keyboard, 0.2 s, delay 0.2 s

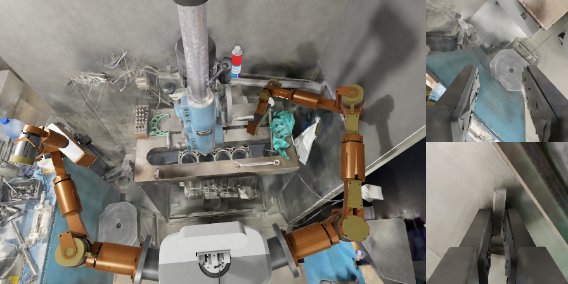R 212 1072 676, 0 100 0, 54 0 84, 5. L -480 780 399, -3 96 26, 76 20 -62, 23. Camera 1084, -1 87 49, 100 1 0

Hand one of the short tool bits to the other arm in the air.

R> a1 r2 w1 x5 L> x1
